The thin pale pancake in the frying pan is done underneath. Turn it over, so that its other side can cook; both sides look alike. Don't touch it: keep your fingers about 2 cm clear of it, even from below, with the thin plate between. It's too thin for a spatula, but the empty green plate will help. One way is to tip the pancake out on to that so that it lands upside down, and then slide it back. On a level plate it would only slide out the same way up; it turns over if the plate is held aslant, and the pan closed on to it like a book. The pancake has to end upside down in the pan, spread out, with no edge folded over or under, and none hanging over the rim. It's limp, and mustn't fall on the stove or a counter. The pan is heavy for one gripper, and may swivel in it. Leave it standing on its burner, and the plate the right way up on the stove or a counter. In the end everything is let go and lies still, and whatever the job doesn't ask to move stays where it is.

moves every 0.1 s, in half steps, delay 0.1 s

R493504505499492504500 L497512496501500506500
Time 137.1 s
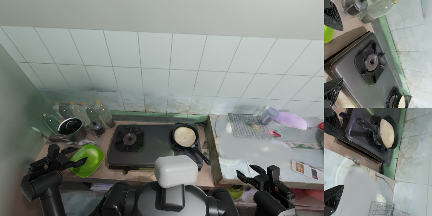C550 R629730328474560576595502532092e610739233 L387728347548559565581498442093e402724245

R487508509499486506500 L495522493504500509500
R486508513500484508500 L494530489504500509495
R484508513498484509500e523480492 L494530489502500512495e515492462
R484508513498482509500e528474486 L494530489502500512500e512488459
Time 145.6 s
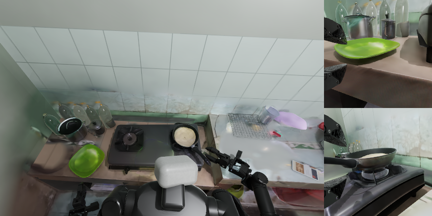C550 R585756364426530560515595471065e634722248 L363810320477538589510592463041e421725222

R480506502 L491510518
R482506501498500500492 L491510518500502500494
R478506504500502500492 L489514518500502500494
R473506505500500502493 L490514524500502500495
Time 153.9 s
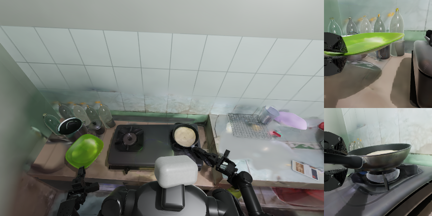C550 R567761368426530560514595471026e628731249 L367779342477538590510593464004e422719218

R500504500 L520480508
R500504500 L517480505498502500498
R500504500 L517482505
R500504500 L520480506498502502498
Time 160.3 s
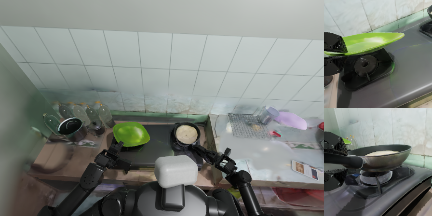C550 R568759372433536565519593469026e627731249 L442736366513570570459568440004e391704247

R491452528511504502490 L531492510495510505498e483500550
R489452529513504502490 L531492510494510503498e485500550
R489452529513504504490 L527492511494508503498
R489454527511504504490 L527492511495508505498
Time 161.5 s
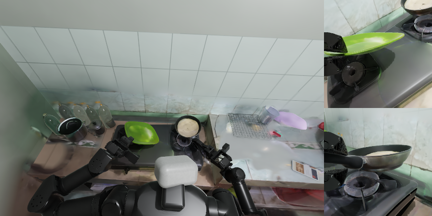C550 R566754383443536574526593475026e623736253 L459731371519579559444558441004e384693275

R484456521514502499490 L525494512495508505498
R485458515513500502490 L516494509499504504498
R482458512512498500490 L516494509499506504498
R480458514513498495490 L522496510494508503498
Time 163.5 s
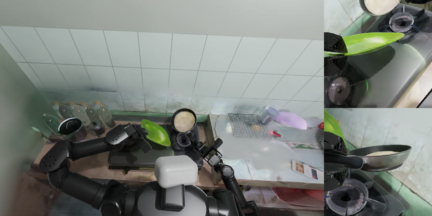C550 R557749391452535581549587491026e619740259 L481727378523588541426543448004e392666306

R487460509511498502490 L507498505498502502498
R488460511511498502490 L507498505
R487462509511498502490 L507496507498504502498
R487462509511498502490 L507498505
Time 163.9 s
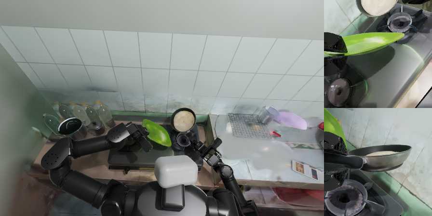C550 R556749391453535581551586493026e619741260 L482727378523589540425542449004e394664308

R487462509509498504490 L505498505
R489460508509498504490 L505500503498502502498
R491460508509498502490 L505498505
R489462508511498502490 L503498504
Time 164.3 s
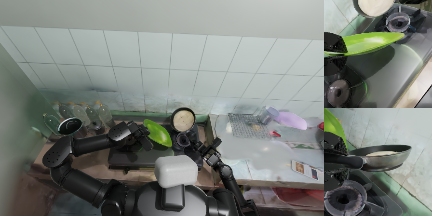C550 R556749391453535581552585493026e619741260 L484727379523590538424541449004e395663309

R489462508511498502490 L503498504
R489462506509498504490 L503500504498502502498
R489460506509498504490 L505498503
R489462508511498504490 L503498504
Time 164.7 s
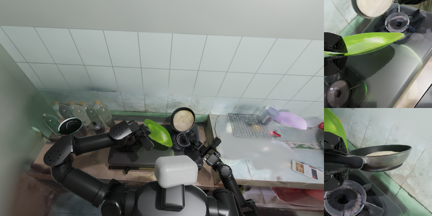C550 R555749392453535581553585494026e618741261 L485727379523590538423540450004e396662310

R489462508511498502490 L503498504
R491472506506498501490 L503500504498502502498
R493478505 L505500503
R493476505506500501490 L503498504
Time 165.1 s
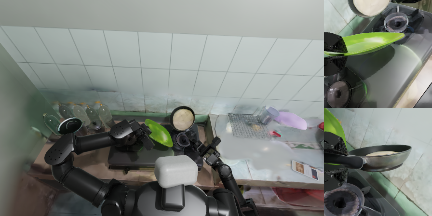C550 R554746393453533582553584497026e618741261 L486726379522590537422539451004e397661311

R494478503506500501490 L503498504
R494478503505498503490
R494480501505498503490
R494480503
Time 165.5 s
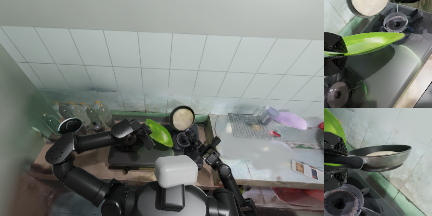C550 R554746393453532582553584497026e618741262 L486726379522590536422539451004e397661312

R499484504
R498488502
R498494500
R498496500
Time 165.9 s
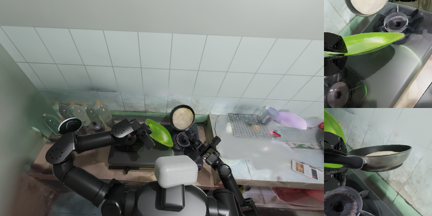C550 R554744393453531583553585499026e618741262 L486726380522590537422539451004e397661312

hold
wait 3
R498500500502498498490 L507492505496500503498
R496498499503498493490 L514484509495500507498
R493500497504496491490 L519478515497502507498
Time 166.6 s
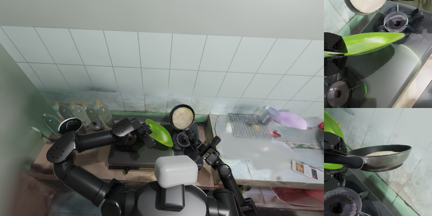C550 R553743393453530583554584500026e618741262 L487725380520592534421536449004e400659314

R493502497502496491490 L517480513497502507498
R493502497502496491490 L515480515497500507498
R495500497504498491490 L517478515497500507498
R495500497504496491490 L519478515497500507498
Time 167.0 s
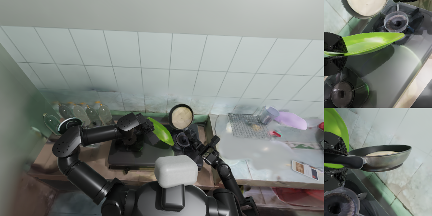C550 R552743393453531583558581503026e619741263 L490722383516593532420531449004e405655318

R493502497502496491490 L519478513498500509498
R493504497502496489490 L519478513496500509498
R496500499504498489490 L519476515495500507498
R495500497504498491490 L518476517497500507498
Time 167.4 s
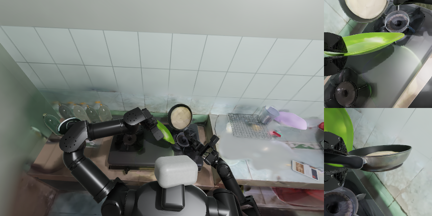C550 R551743393453531582564577507026e620740264 L494717386510595529419524447004e413650323

R495502497503498493490 L514482511497500507498
R495502497504496489490 L516484511497500507498
R493500497506496487490 L516482511497500507498
R493496497508498486490 L519478513497500507498
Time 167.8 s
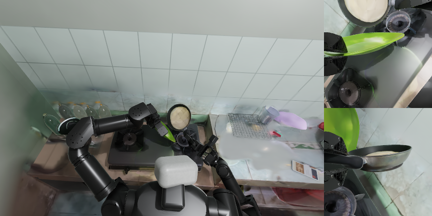C550 R550743392453532583568572511026e620739264 L496713388505596527418519446004e419646326

R491496496508498486490 L517478513495500507498
R493498495506496489490 L516482511497500505498
R493496495511498482490 L510488508
R493490493517500472490 L505490503502500498498
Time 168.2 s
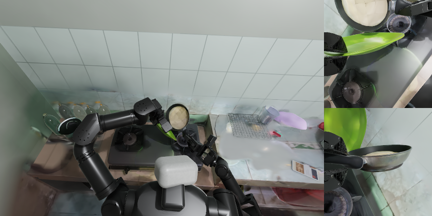C550 R549742392455531584575564517026e621739265 L499710390501597525417515446004e423645328

R488488490517500472490 L495504497506500491498
R488490490516500477490 L488516490509500486498
R493496493513500481490 L483518487508500488498
R493498493509502486490 L486520489508500488498
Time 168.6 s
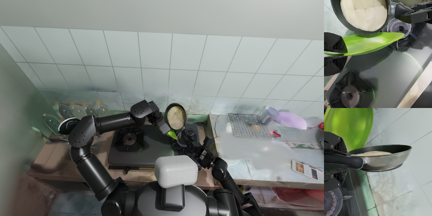C550 R546739390460528587584548524026e622738265 L498711389508595530419524447004e418647326

R493500493508502486490 L488524492509500486498
R492500491508502486490 L486528491509500486498
R493498493509500486490 L486530489508500486498
R495498493508500486490 L488530488508500486498
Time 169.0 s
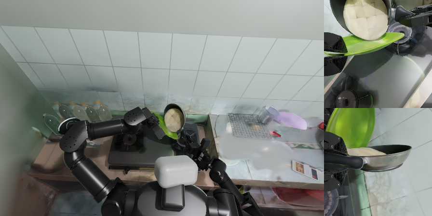C550 R544738389462526589589538526026e621739265 L496716388518591537422536449004e410652322

R493500493508502488490e493506495 L488532490508500488498
R493498493508502488490e491508496 L490532490508500488498
R492498491506502491490 L490532492506500487498
R495502493504502491490 L492526491504500489498
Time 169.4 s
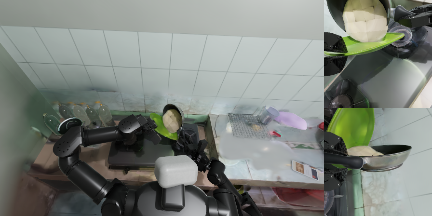C550 R542737387464524590591529529026e621739264 L495721387526587543425546452004e403657318

R495502493506502491490 L495528495504500491498
R492502491508502488490 L499530496506500491498
R490500490508502488490 L497534496506500491498
R490500490508502488490 L499534494504500491498
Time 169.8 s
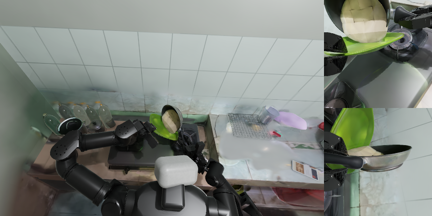C550 R540737386466522591593522530026e620740264 L494725387531583546428552454004e399662315

R495500495504502491490 L497524494503500493498
R495498495506502491490 L499524496503500493498
R495496495508502490490 L502526500504500491498
R490498490510502488490 L502534498504500491498
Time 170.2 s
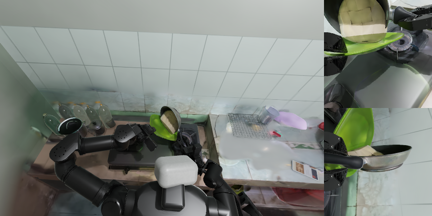C550 R538737384467520592594514531026e620740264 L495731387536579550432559457004e397666313

R490498492510502488490 L502534498504500491498
R495498495507502493490 L499524496
R495498495507502493490 L502524498503500493498
R495496493508504488490 L504524501508500490498
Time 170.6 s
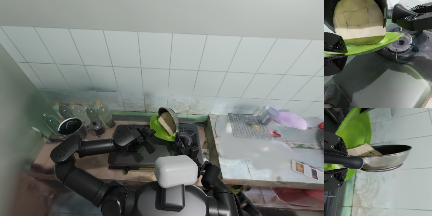C550 R535737383468518593595507532026e619740265 L495735387540576552434563458004e395670312

R490496490508502488490 L504536497506500489498
R490496490510502488490 L504534497506500489498
R490496492510502488490 L504534499506500489498
R490500492509502486490 L506534499506500487498
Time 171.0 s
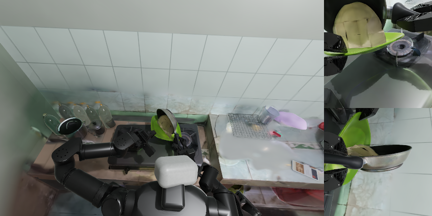C550 R533737381469515594595497532026e619741265 L496740388546569556440570463004e394674311

R490498492509502486490 L506534501506500487498
R492496491510502488490 L502532502506498489498
R490498490513502485490 L503530504509498486498
R489500488515504483490 L507530503511500482498
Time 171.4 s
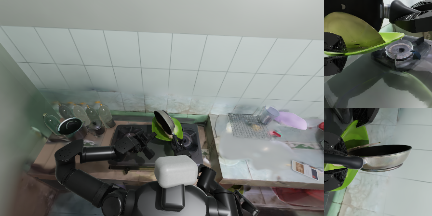C550 R529737379470511595594484531026e618741267 L498746390553559561448579469004e393679311

R489502488513504481490 L504534501511500484498
R498494490509502486490 L493530497509502484498
R505478493509502492490 L489528494509504484498
R518472499502504502490e505498493 L476516492504504491498
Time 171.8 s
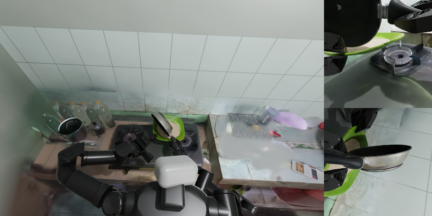C550 R527737376471509595592474531026e618741268 L499750390560548564457587476004e392682309

R527478501496504509490 L469508488500506498498
R533482504494504511490 L468496490500506500498
R533482504494504511490 L466494492500506500498
R529484504494504509490 L474496493
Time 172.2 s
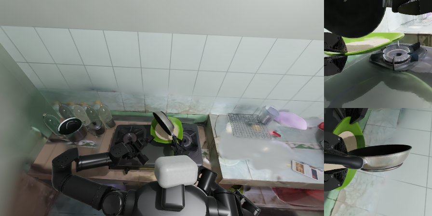C550 R530734376470511595593481532026e620740266 L494751387564546561457588478004e389684302

R527488505494504509490 L473494495500504502498
R527496505494504509490 L473494489500506502498
R529500504494504511490 L470492492500506500498
R529500504492504512490 L470494492500506500498
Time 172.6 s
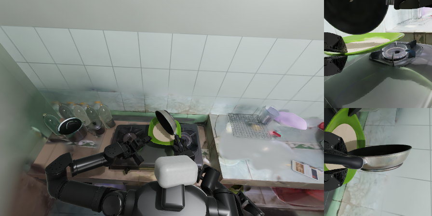C550 R534732376468514594594490533026e622738264 L489751385566547558455587480004e386685295

R531502504492506510490 L468492494500506502498
R525500503495506505490 L477492496
R523498504495504507490 L479492498500504500498
R525498503494502509490 L478492490500506500498
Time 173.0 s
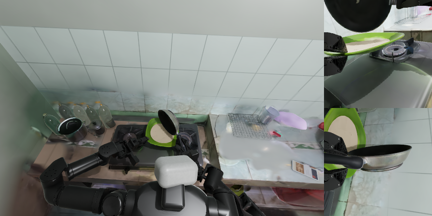C550 R537733376468518593594499533026e623737262 L484750383568548555454587481004e385687289

R529500504494504511490 L470492494500506500498
R529502504492504512490 L470492492500506500498
R529506504490504510490 L468492494502506500498
R525504505495504505490 L479492496
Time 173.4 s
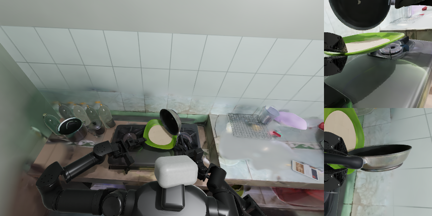C550 R540733376466520592594509533026e625735259 L479749381571549551452586483004e384688284

R525500505495504505490 L479492496500502500498
R525504503492504510490 L478492490500506502498
R529504504492504510490 L470492492500506502498
R530504506492504510490e517480491 L470490492500506500498
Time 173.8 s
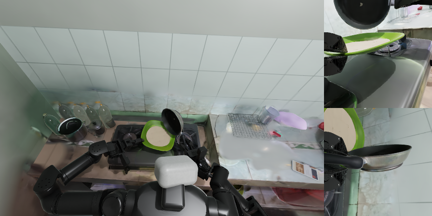C550 R543733376464523590593518532026e627733257 L474749378572550547450586485004e383689281

R530504506492504510490 L470490492500506500498
R524504506495504505490 L479492496
R523506504493504507490 L481492496500504500498
R525508503490502512490 L478492490500508500498
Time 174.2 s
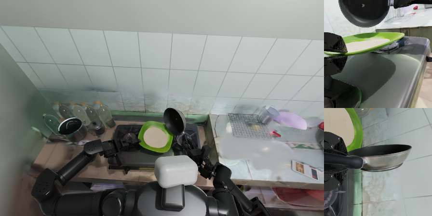C550 R546733376463525589592525531026e629731256 L470748377574551545449585487004e383689279

R533510504488504512490 L472492493500506500498
R533510504488504512490 L472492493500506500498
R523506504493504507490 L483492495
R525512501488504512490 L485492499
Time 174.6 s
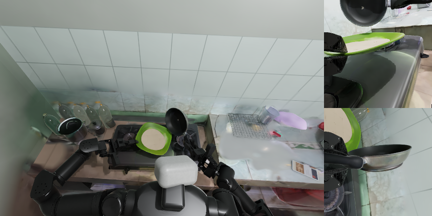C550 R550734376460528587589536529026e630728253 L465747375575552540448585489004e383689278

R528520497482502522490 L489494494502502500498
R528520499487504515490 L491496496
R528520499485504515490 L493494497500502498498
R525522493480502522490 L491494496500504498498
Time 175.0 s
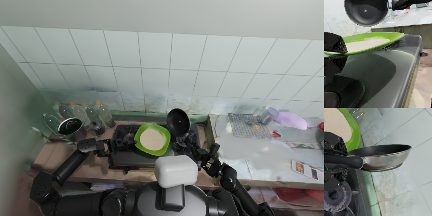C550 R552736375455532584582552524026e631726250 L463747374576552540447584490004e383689277

R524520497485504515490 L494494499
R526520499485504515490 L496494499
R525522493480502524490 L495494495500502500498
R524522497485502515490 L495496497
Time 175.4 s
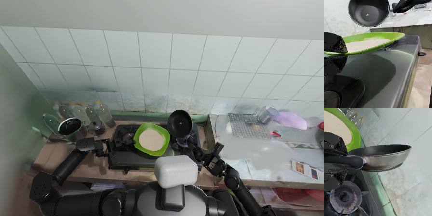C550 R555738373450534580572567517026e632725248 L461746373576552538447584491004e383689278

R524524495485502515490 L491496498500502500498
R521524492480500522490 L491496496
R521522494485502515490 L493494497
R524524495485502515490 L495494497500502498498
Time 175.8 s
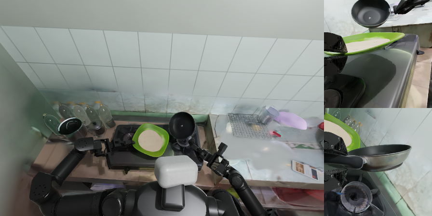C550 R559742372446536576564577509026e632723246 L460746373576553537447584491004e383689278

R520522490478500525490 L493494495500504500498
R519524494483500516490 L494496499
R520526496485500515490 L498494498
R515526491482500522490 L500496498
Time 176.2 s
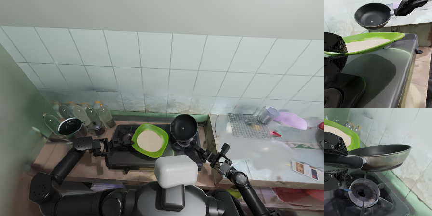C550 R561744371440535572551586500026e633722245 L458746372577553536446584492004e383689278

R515526493483500516490 L500496498
R515528493483500516490
R511528492482500522490 L500496498
R511530494483500520490
